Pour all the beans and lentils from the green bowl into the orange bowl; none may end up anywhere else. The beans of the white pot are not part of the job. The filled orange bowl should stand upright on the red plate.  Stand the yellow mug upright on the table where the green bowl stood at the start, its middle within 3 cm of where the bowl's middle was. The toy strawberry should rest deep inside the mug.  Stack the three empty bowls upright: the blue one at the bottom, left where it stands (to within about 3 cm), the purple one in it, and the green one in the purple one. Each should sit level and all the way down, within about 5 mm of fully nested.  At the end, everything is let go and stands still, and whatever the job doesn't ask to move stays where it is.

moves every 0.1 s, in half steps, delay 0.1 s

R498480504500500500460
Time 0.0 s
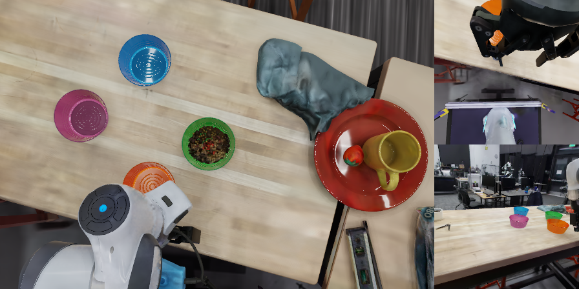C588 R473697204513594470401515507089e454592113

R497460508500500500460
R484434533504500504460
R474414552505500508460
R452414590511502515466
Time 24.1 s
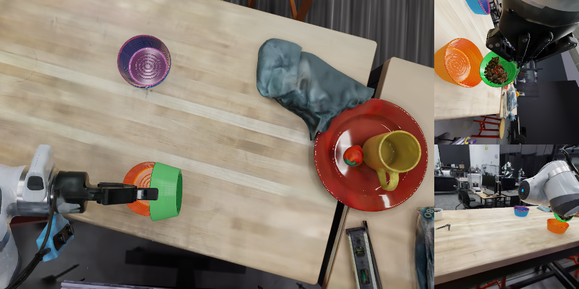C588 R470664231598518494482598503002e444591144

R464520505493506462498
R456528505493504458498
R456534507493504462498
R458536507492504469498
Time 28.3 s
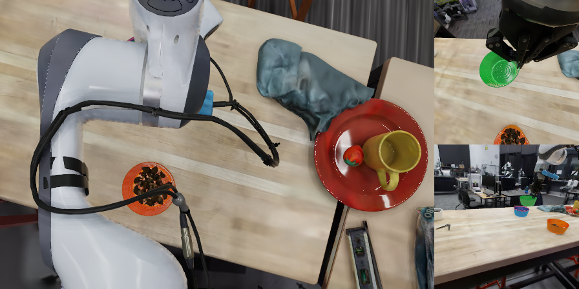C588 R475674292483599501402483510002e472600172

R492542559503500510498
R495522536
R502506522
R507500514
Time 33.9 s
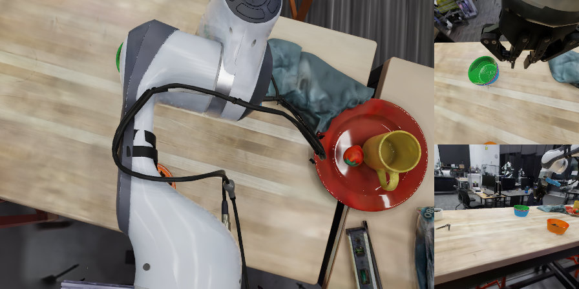C588 R497682294482598504402481511032e480604176

R646472411493508490500
R646474409493508490500
R648476411491508489500
R652480411491506489500
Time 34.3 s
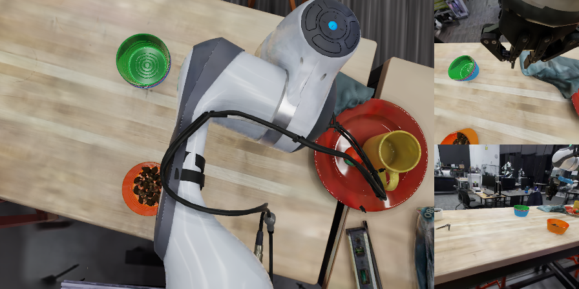C588 R521678283487599505402487517032e482601170

R654482411491506487500
R656480414491506487500
R658478418491508487500
R659476422491508489500
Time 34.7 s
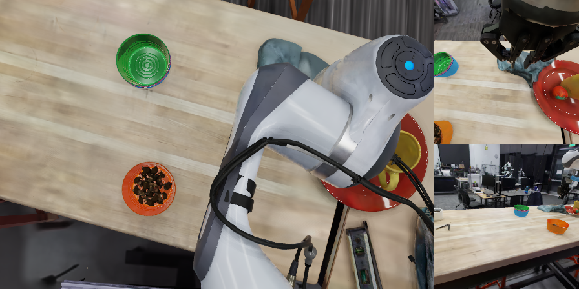C588 R546675270495600504402495521032e485600167

R659478424491508489500
R651482433491506491500
R644488441492504495500
R617494457494502498500
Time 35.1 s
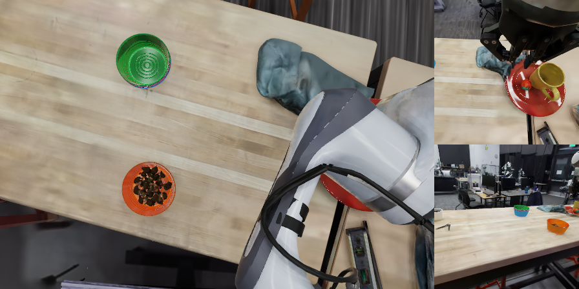C588 R569671257503600502404503526032e489601165

R596498471
R561502487494500502500
R534504498494498502500
R516504505494498502500
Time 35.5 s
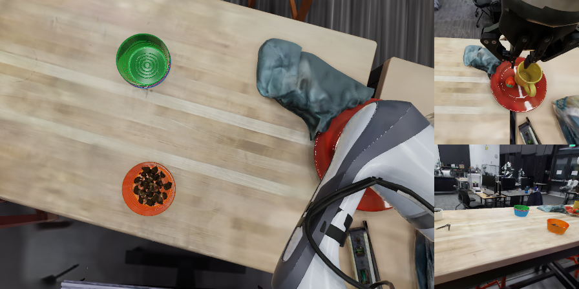C588 R582669252505600502404504527032e494604165

R508504503494498504500
R506504504494500504500
R506506504494500504500
R507506508
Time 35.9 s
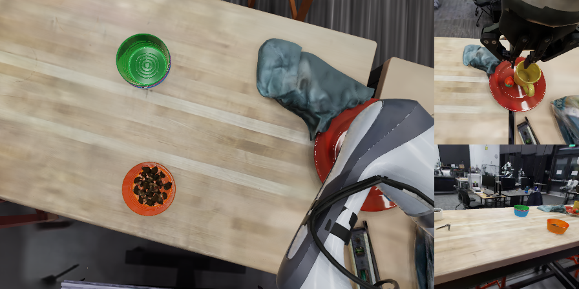C588 R583669251504600501404504527032e495605166

R507502508
R504496506
R504492502
R502492500
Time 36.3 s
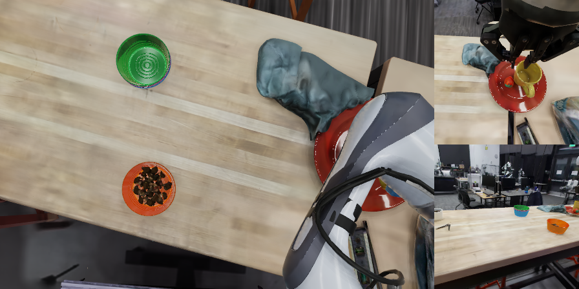C588 R584671252503600499404503526032e497607168

R500494498
hold
R496502498
R496502498
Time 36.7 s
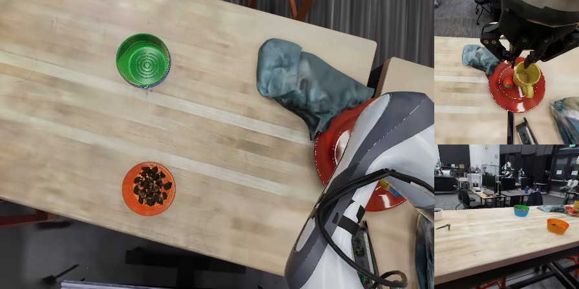C588 R584670252503600500404503526032e498608168

R496502498
R496502496
R498502496
R498502496
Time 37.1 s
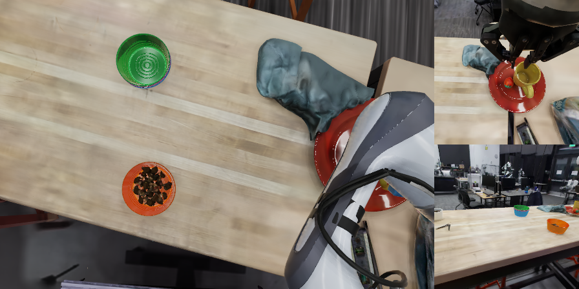C588 R584670253503600500404503527032e498608168

R498502496
R498502496
hold
hold
hold
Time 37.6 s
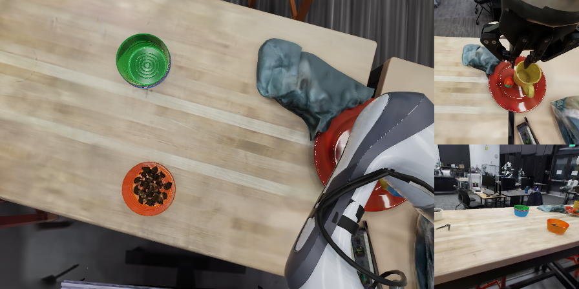C588 R584670252503600499404503527032e498607168

hold
hold
hold
hold
hold
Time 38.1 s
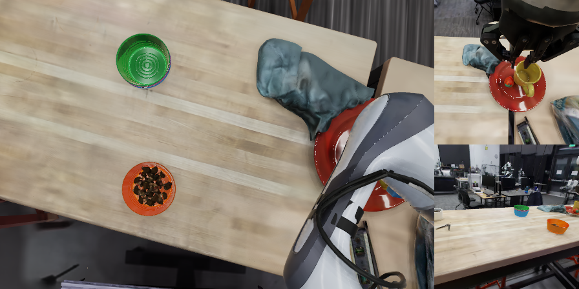C588 R583670252503600499404503527032e497607168

hold
R502502504
R502502504
R504524504
R504546504
R504574502
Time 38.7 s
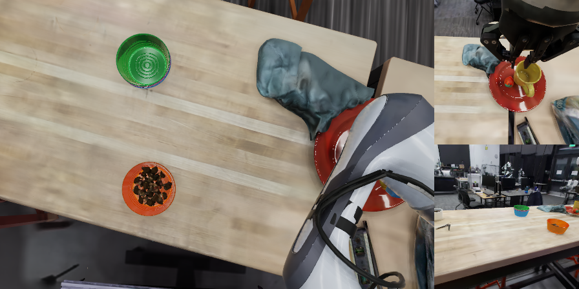C588 R584671252503600499404503527032e497607167

R506592498
R506588498
R506576498
R506548500500500498467
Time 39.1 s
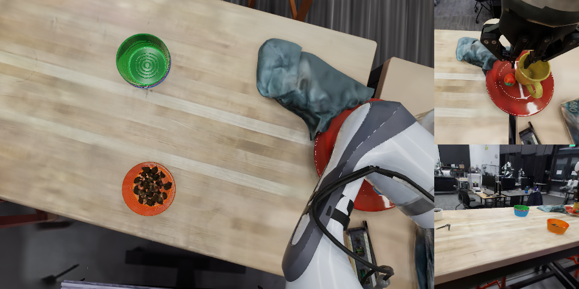C588 R584683252503600500404503527032e498607167

R506524502500500498467
R508508501500500498471
R508502501500500498481
R506500502500500498490
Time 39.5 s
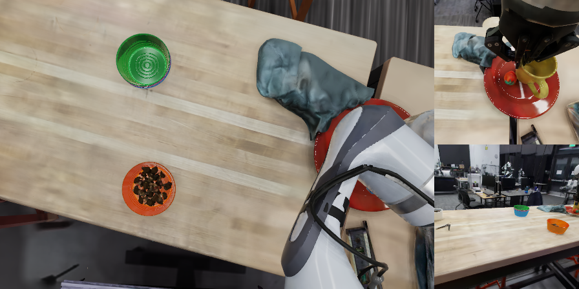C588 R584687252503600500404503527008e498607167

R506502502500500500493
R504502502500500500493
R504502502500500500493
R504502502
R504502502
R504502502
R504502502
R502502502
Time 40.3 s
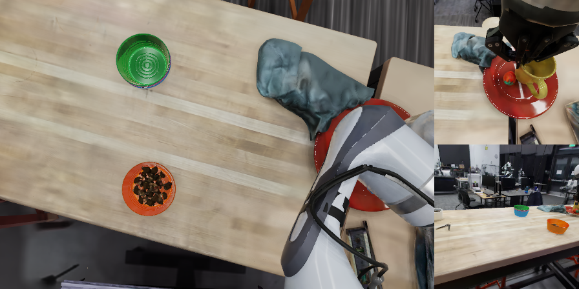C588 R584687252504600500404504527007e498607167

R502502502
R502502504
R500502504
R500502504
R500502504
R500502504
R500502504
R500482502
R498462502
R484428503
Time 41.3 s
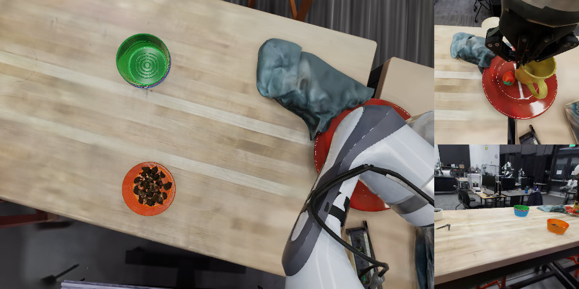C588 R585687252504600500404504527007e498607167

R470394504
R432372505
R400364505
R358378504
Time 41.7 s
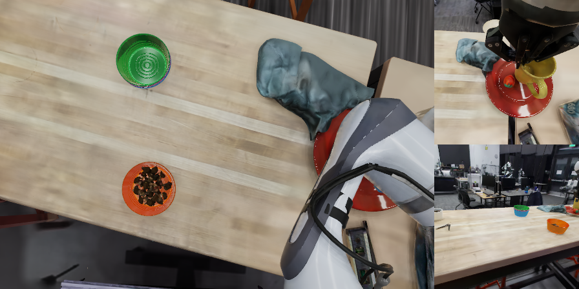C588 R583678253504600500404504526007e496606167

R330396500
R309424496
R299446489
R294466483
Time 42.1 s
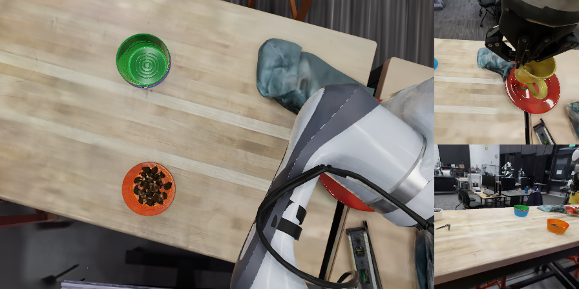C588 R563665259504600501403503525007e486600164

R296476479
R300486479
R304492478
R310502482
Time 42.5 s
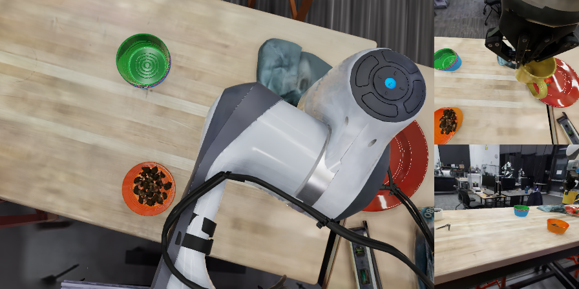C588 R535663261502600499403502525007e473594158

R314510484502504496493
R320524485502504494493
R324534485502504494493
R345556485504504494493
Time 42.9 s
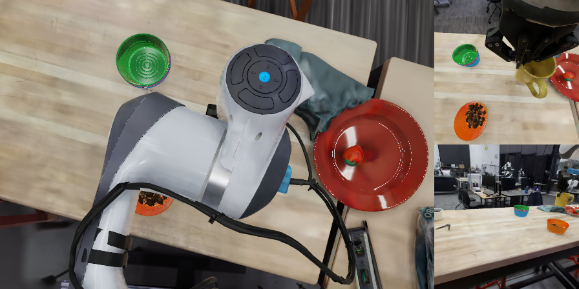C588 R508667262501600498403502525007e464591153

R362570484504504496493
R404580481504504496493
R436582479502504496493
R468566476502504496493
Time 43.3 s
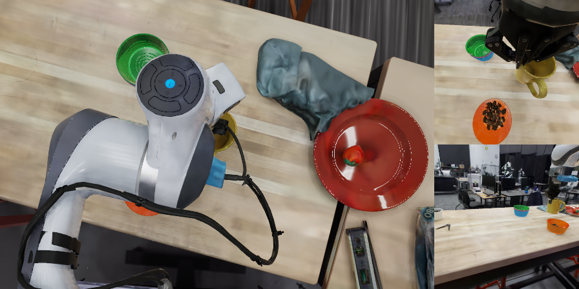C588 R488678264502600499403502525007e459590150

R486550479502504496493
R493524484504504496493
R495506488504504496493
R495494488502504496493
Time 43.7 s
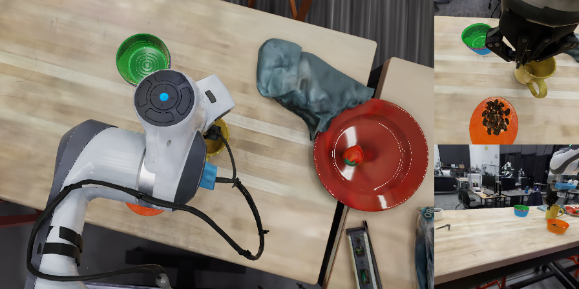C588 R486688262502600498403502525007e459590151

R495490488502502496493
R495488488
R495488488
R495490488
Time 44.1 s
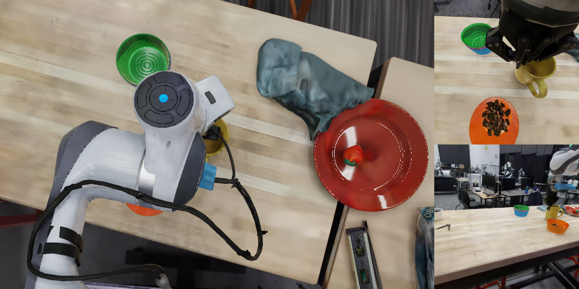C588 R485688262502600499403502526007e458590150

R499492490
R501496492
R504500496
R504502500
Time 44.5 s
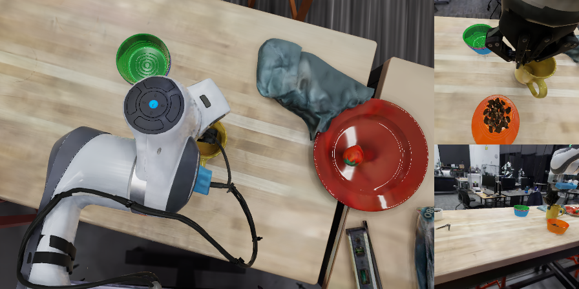C588 R485686261504600499404504526007e457590148

R502504502
R500502504
R498502504
R498500504
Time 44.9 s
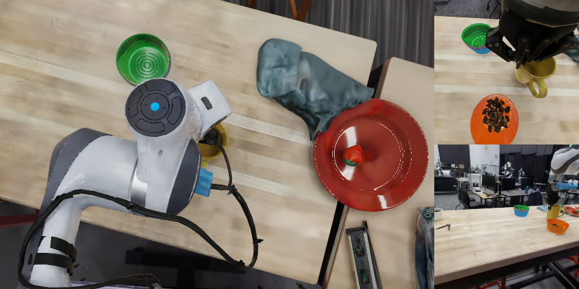C588 R485686260504600499404504527007e456590148

R498500504
R498500504
R500500504
R500500504
R500500504
R500500504
R500500504
R500500504
R500500504
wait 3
R500506500
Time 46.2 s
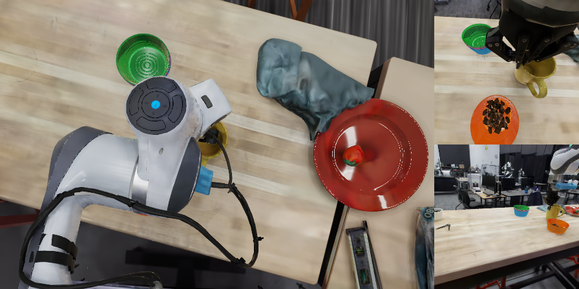C588 R485687261503600499404503527007e457590149

R500510498
R500514498
R500514498
R500512498500500498529
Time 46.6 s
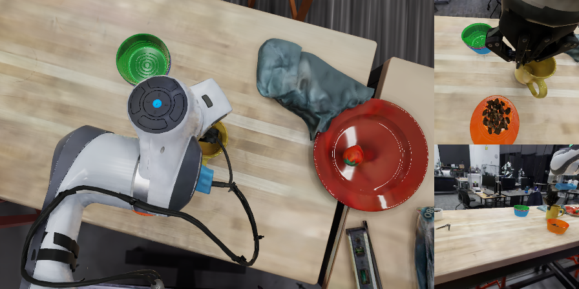C588 R485687261503600499404503526007e457590149

R500508496500500498529
R500506496500500498528
R500508494500500498519
R499508492500500498510
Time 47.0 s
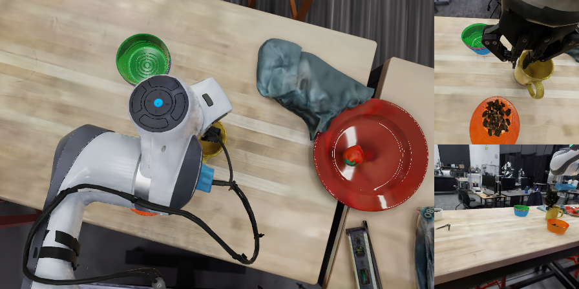C588 R485688262503600500404503526031e457590150

R499510492
R499510492
R499508492
R499506492
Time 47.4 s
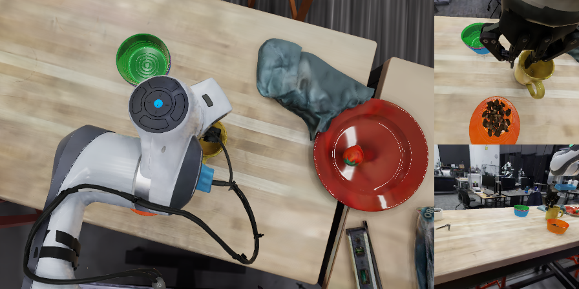C588 R485688262503600500404503526036e457590150

R502502494
R502498496
R502496498
R502496498
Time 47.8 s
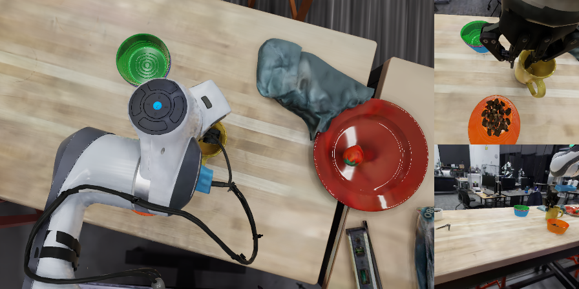C588 R485689261503600500403503526036e457590149

hold
hold
hold
hold
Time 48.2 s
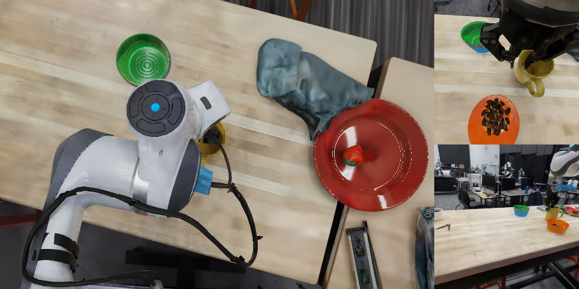C588 R485689261504600500403504526036e457590149

hold
R500480502
R500460502
R502438500
R506422498
R525432492
R543448489494500504500
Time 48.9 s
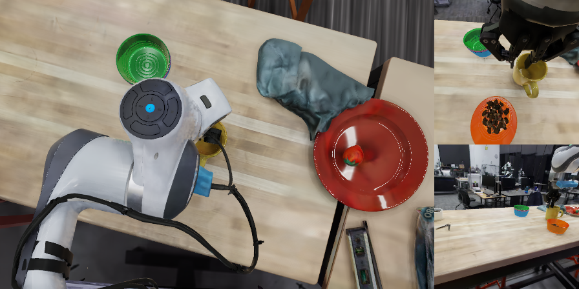C588 R486682261506600502404505527036e456590147

R575468484494500504511
R603484480494500506511
R633492478494504506523
R653498477494508506515
